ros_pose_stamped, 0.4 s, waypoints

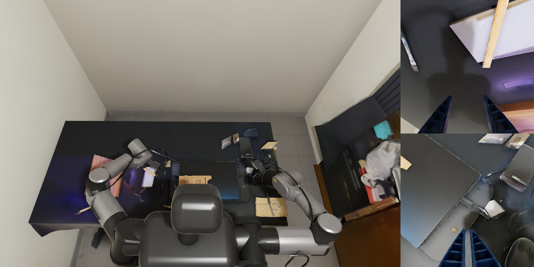R 368 -334 158, 40 35 -85, 66 -75 0, 6. L 486 321 83, 23 18 -96, -90 40 -14, 41. Camera -96 -41 1402, 51 0 -86, 1 -100 0
right_pose: {position: {x: 0.3684, y: -0.3337, z: 0.1580}, orientation: {x: -0.899, y: -0.339, z: -0.259, w: 0.098}}
right_gripper: {position: 0.0063}
left_pose: {position: {x: 0.4860, y: 0.3214, z: 0.0829}, orientation: {x: -0.546, y: 0.824, z: 0.012, w: 0.148}}
left_gripper: {position: 0.0406}

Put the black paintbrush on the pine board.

right_pose: {position: {x: 0.3684, y: -0.3337, z: 0.1579}, orientation: {x: -0.899, y: -0.338, z: -0.259, w: 0.098}}
right_gripper: {position: 0.0060}
left_pose: {position: {x: 0.5401, y: 0.2145, z: 0.0874}, orientation: {x: -0.544, y: 0.823, z: -0.016, w: 0.165}}
left_gripper: {position: 0.0239}
